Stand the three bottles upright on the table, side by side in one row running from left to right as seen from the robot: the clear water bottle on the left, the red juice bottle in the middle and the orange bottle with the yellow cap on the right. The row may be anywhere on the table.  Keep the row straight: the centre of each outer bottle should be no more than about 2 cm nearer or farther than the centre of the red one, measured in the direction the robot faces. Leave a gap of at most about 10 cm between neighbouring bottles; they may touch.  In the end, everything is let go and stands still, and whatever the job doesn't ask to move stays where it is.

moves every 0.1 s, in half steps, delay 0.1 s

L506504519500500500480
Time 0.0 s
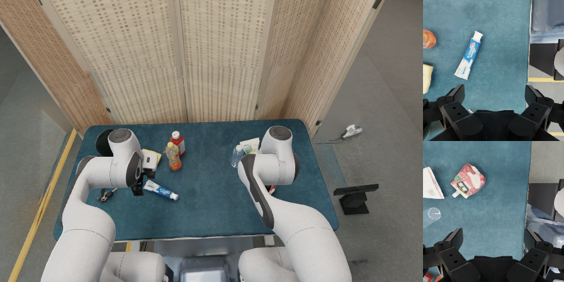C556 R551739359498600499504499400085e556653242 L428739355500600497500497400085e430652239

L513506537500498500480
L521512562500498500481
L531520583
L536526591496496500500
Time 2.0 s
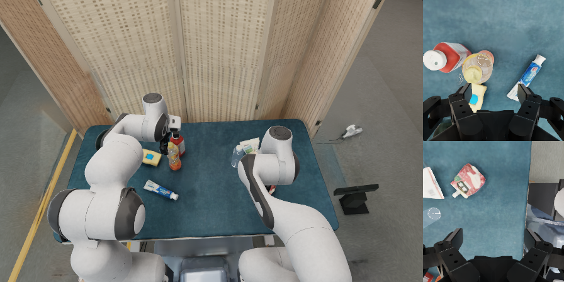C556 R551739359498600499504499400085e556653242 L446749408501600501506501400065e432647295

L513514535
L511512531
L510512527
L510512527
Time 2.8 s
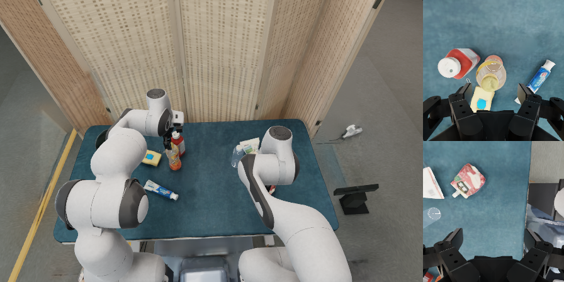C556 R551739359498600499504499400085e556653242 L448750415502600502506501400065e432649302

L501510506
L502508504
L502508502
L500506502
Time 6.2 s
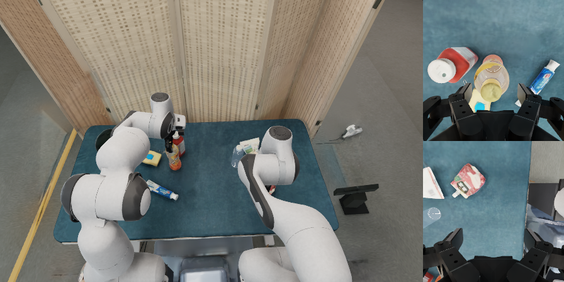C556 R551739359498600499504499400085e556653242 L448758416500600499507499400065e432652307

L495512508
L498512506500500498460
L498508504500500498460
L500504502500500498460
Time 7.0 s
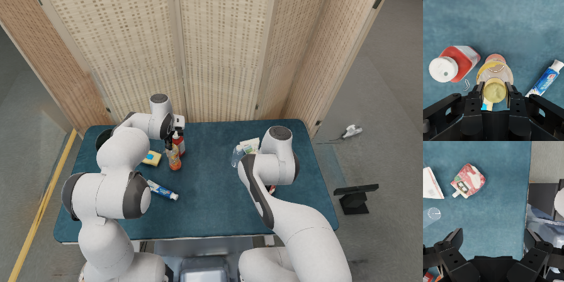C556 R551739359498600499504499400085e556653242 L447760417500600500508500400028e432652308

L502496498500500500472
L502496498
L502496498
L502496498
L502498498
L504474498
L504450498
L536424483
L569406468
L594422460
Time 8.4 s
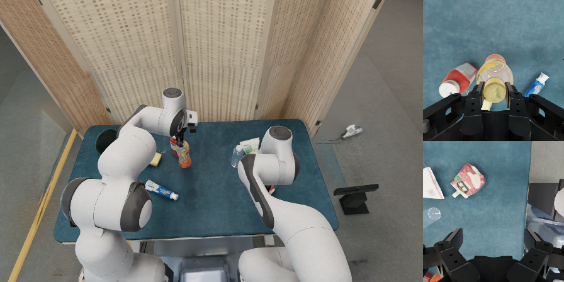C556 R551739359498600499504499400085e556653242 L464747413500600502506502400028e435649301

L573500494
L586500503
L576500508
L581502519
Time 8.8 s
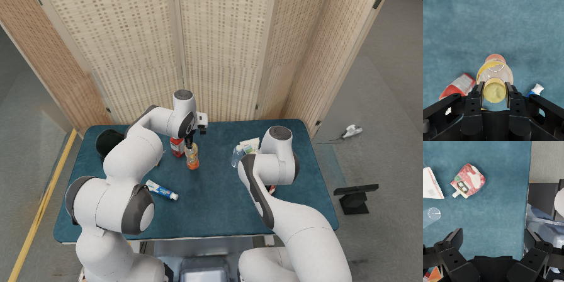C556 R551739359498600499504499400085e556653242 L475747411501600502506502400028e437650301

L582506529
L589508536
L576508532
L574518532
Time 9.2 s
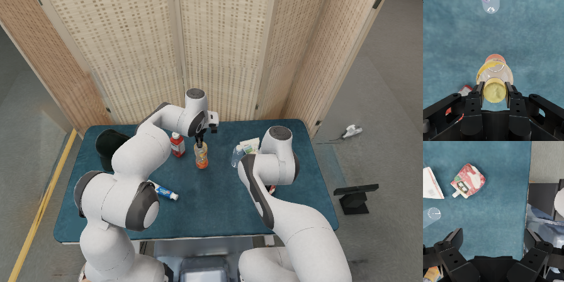C556 R551739359498600499504499400085e556653242 L487747412501600502507502400028e440652305

L568524532
L562528531
L556526529
L546522524
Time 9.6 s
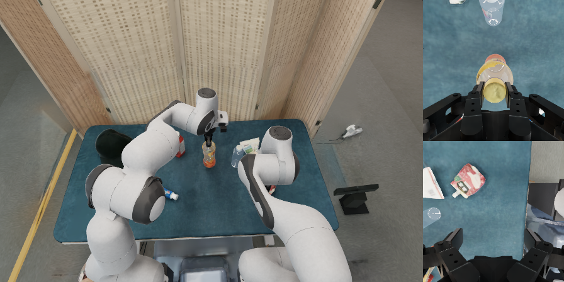C556 R551739359498600499504499400085e556653242 L497750416501600501507501400028e443655312

L533522519
L521522516
L513522513
L509522513
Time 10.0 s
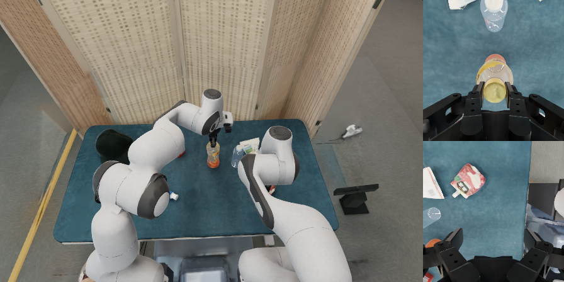C556 R551739359498600499504499400085e556653242 L501753417501600500507500400028e445657315

L509522513
L511522513
L513522513
L513518513
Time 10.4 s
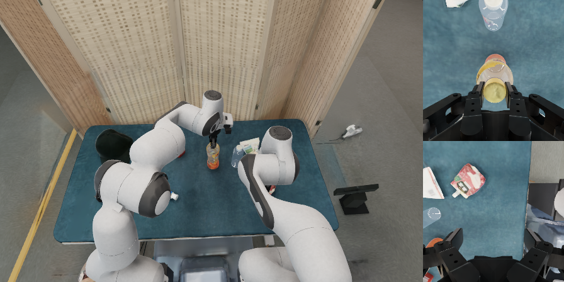C556 R551739359498600499504499400085e556653242 L500756417501600500507500400028e445658316

L511512513
L511508513
L509506513
L509504513
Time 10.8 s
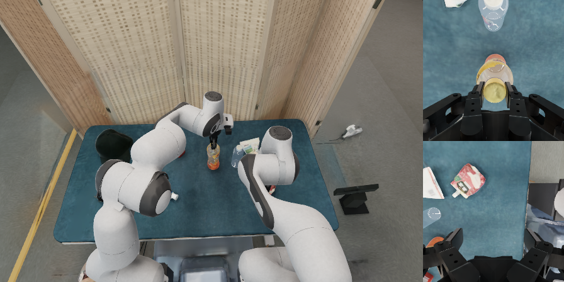C556 R551739359498600499504499400085e556653242 L501757417501600499507499400028e445659317

L509504513
L509504511
L507504509
L506504504
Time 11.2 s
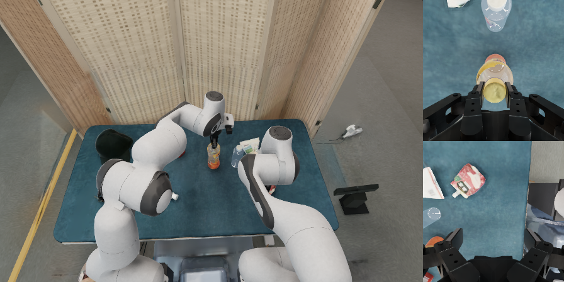C556 R551739359498600499504499400085e556653242 L502757418500600500507500400028e446659317

hold
hold
L498496498
L496496498
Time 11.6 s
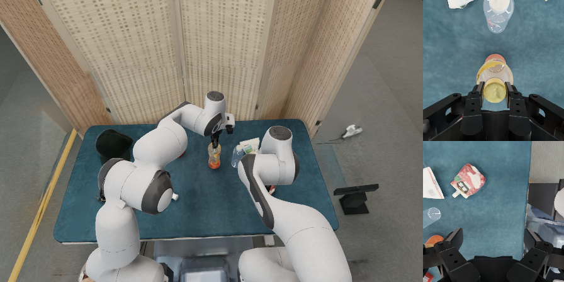C556 R551739359498600499504499400085e556653242 L502758419500600500508500400028e446660319

L496496498
L496498496
L496498496
L496498496
L496498496
L496498496
L496498496
L496498496
L496498496
L496498498
L498498498
L498498498
L498504498
L498510498
L498512498
L498516498
L498520498
L498518500500500498537
L500516500500500498537
L500514502502500498537
L502512504502500498528
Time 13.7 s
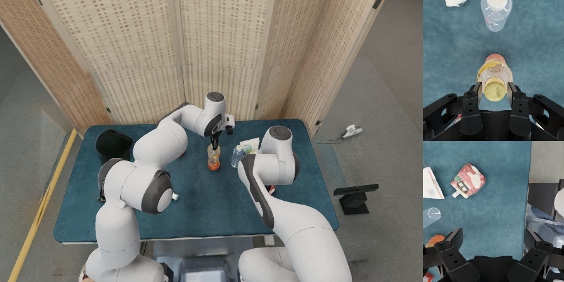C556 R551739359498600499504499400085e556653242 L502759418500600499508499400043e446660319

L502512504502500498515
L502512504
L500512504
L500510504
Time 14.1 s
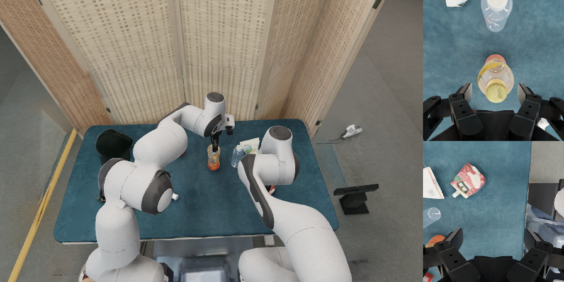C556 R551739359498600499504499400085e556653242 L502759418500600500508500400065e446660319

L500506504
L500502504
hold
hold
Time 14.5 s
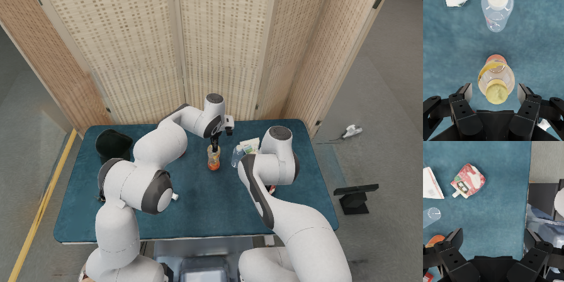C556 R551739359498600499504499400085e556653242 L502760418500600500508500400065e446660319

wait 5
L500480502
L498458504
L469454513500500500507
L440454521498502500507
L418460525496502500507
L405472526
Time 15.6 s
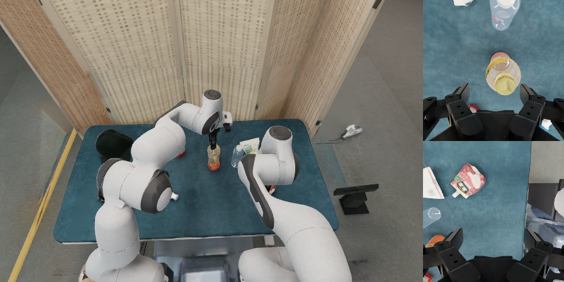C556 R551739359498600499504499400085e556653242 L498757422500600502508502400072e445660319

L406482522
L412490521
L441492507
L443494507
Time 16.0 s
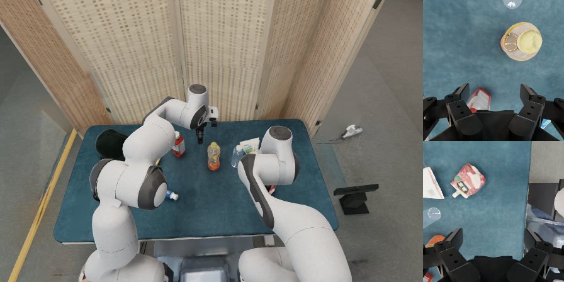C556 R551739359498600499504499400085e556653242 L483756428499600502508502400072e441660320

L443498509
L432502516496502496500
L447502512496502496500
L444506517496500496500
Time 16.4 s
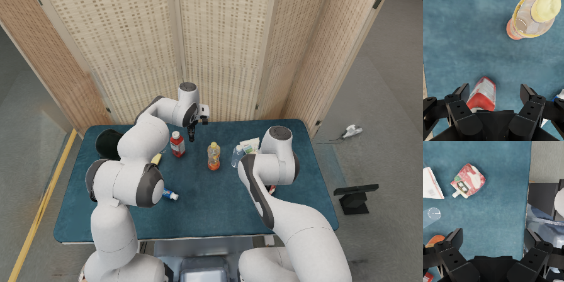C556 R551739359498600499504499400085e556653242 L470756432498600502508502400072e438660321

L446508520497502494500
L446510524497502494500
L450508526497502494500
L460506525497500492500
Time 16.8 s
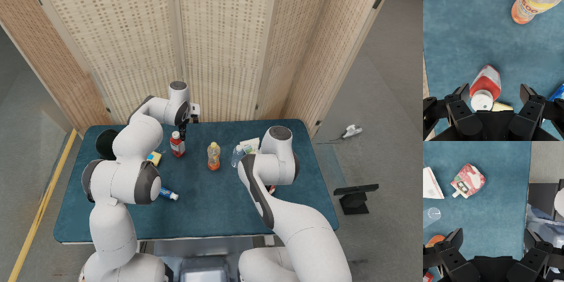C556 R551739359498600499504499400085e556653242 L461758434497600501508501400072e436660321

L474504522497500492500
L484502519497502492500
L493502515497502492500
L495500514497502492500
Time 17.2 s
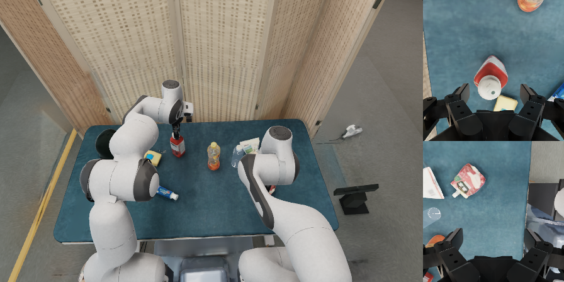C556 R551739359498600499504499400085e556653242 L454759437497600501508501400072e434662323

L497500512497500492500
L495498510497500492500
L495498510497500492500
L497498508497502492500
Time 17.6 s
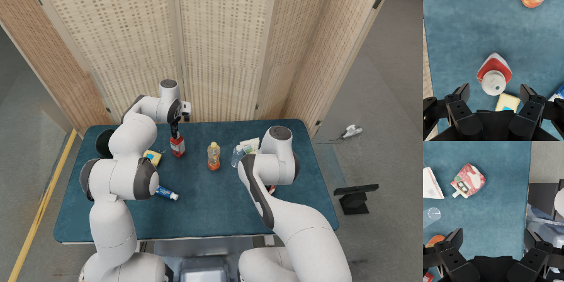C556 R551739359498600499504499400085e556653242 L452759438497600501508501400072e434662324

L503498506497502492500
L510498505497502492500
L512496503497500492500
L514496501497500492500
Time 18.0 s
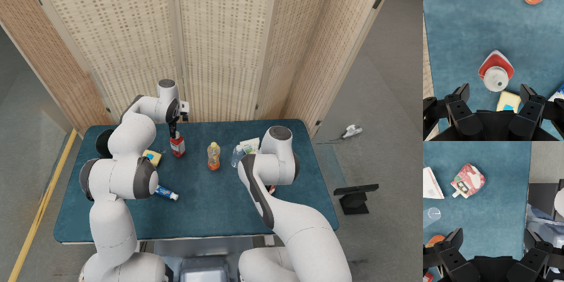C556 R551739359498600499504499400085e556653242 L450760439497600501508501400072e433663325

L514496501497500492500
L510496501497502494500
L506498501
hold
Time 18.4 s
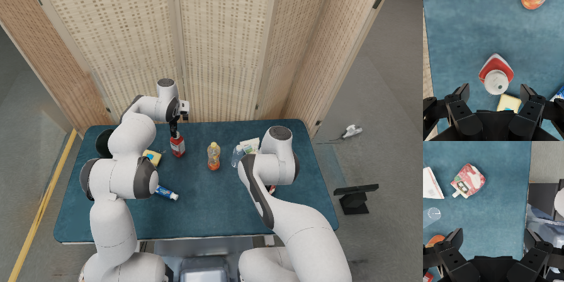C556 R551739359498600499504499400085e556653242 L452759439500600500507500400072e433663325

hold
hold
hold
hold
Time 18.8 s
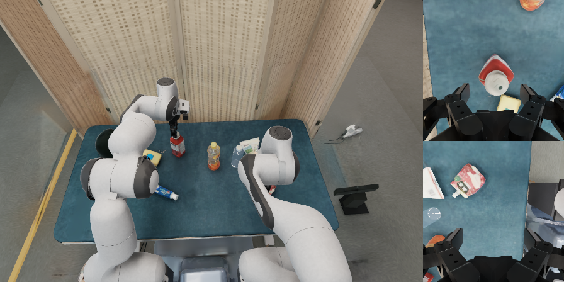C556 R551739359498600499504499400085e556653242 L452759439500600500507499400072e433664326

hold
L500510498
L500520496
L500532496
L500540496
L500544496
L500546496
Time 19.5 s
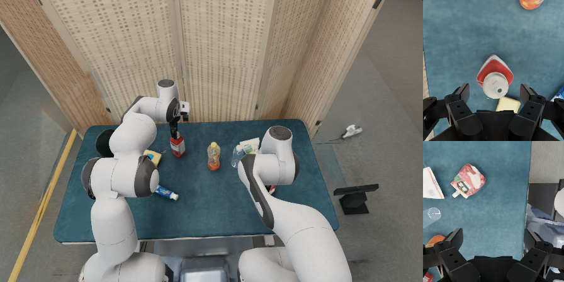C556 R551739359498600499504499400085e556653242 L452763439501600498507498400072e433665327

L498534496
L499520494
L498508496
L498502496
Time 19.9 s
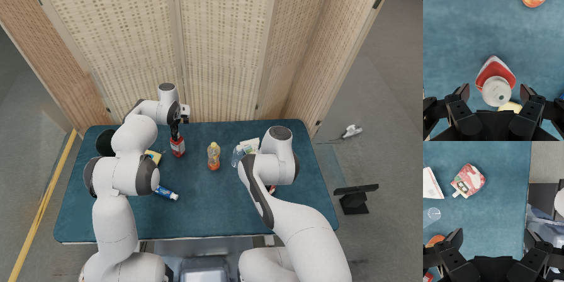C556 R551739359498600499504499400085e556653242 L452767439501600498507497400072e433666329

L498502496
L499502494
L499502492504500500460
L499500490504500502460
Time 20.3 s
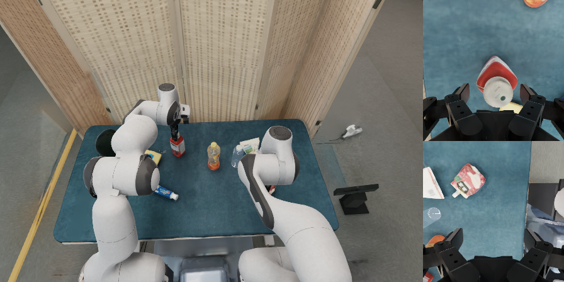C556 R551739359498600499504499400085e556653242 L452768440501600499507499400071e433666328

L499496490502500502460
L499492490502500502460
L497494494500500502460
L496498498500498502462
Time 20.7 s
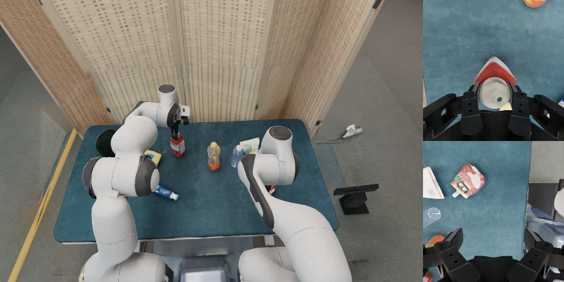C556 R551739359498600499504499400085e556653242 L452768439501600500507500400038e433665328

L498494502500498502462
L498494502500498502462
L498494502
L498494502
L498496502
L500496502
L502472500
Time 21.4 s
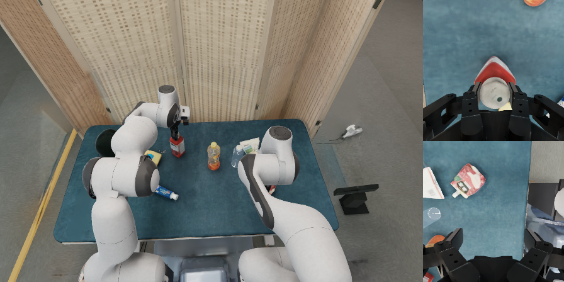C556 R551739359498600499504499400085e556653242 L452768439501600500507500400038e433665327

L502450498
L526426472
L553410448
L572428432
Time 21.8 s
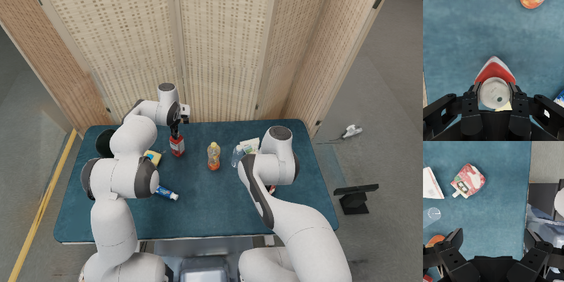C556 R551739359498600499504499400085e556653242 L453763437500600500508500400038e434663325

L579456418
L578484412
L554500430
L547516442
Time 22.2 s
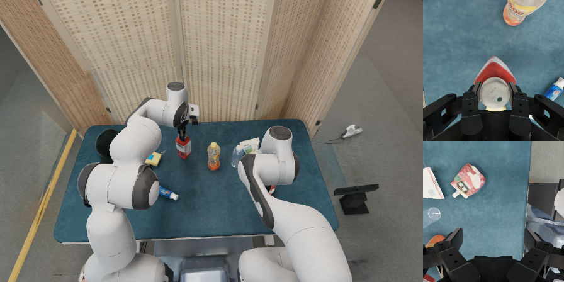C556 R551739359498600499504499400085e556653242 L464755427499600499508499400038e436657316

L542524453
L542526459
L541524461
L537516469
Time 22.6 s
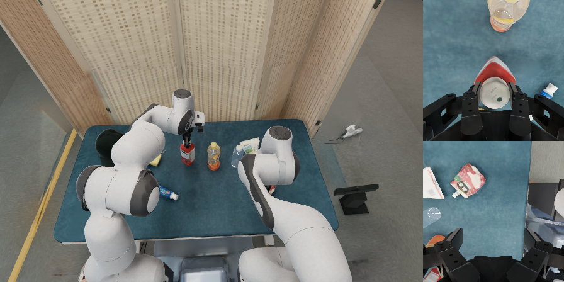C556 R551739359498600499504499400085e556653242 L470759418499600498508498400038e437655312

L526514480
L517514489
L512516497
L510516499
